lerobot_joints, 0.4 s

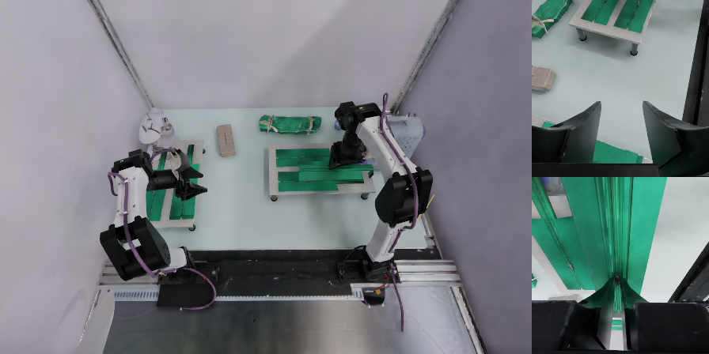R joints 13 104 102 -88 2 103, 323 -198 184, 1 -3 -100, -100 -2 -1, 8. L joints 20 77 63 -77 69 90, 247 245 213, 33 -88 -35, -94 -35 1, 54. Camera -183 19 958, 51 2 -86, 0 -100 -2
{"right_j1.pos": 12.7, "right_j2.pos": 104.2, "right_j3.pos": 102.0, "right_j4.pos": -87.9, "right_j5.pos": 1.7, "right_j6.pos": 102.5, "right_grip.pos": 9, "left_j1.pos": 20.1, "left_j2.pos": 77.1, "left_j3.pos": 63.2, "left_j4.pos": -77.2, "left_j5.pos": 68.7, "left_j6.pos": 90.4, "left_grip.pos": 62}

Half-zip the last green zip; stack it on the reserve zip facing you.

{"right_j1.pos": 12.5, "right_j2.pos": 104.6, "right_j3.pos": 102.0, "right_j4.pos": -88.1, "right_j5.pos": 2.5, "right_j6.pos": 102.5, "right_grip.pos": 1, "left_j1.pos": 20.1, "left_j2.pos": 77.1, "left_j3.pos": 63.2, "left_j4.pos": -77.2, "left_j5.pos": 68.7, "left_j6.pos": 90.4, "left_grip.pos": 62}
